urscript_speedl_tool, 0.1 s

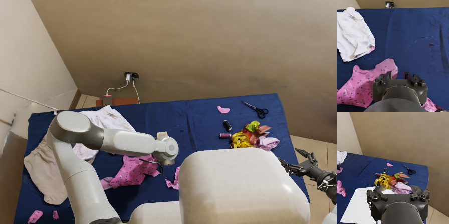R 475 1077 338, -38 58 72, 90 4 44, 89. L -56 1222 392, -13 95 29, 98 8 17, 38. Camera 1264, -1 90 44, 100 1 0

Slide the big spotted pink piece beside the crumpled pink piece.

speedl(in_tool([0.000, 0.000, 0.000, 0.00, 0.00, 0.00]), a=5) # right
rq_move(0) # right
speedl(in_tool([0.013, -0.009, 0.019, 0.00, 0.00, 0.00]), a=5) # left
rq_move(148) # left
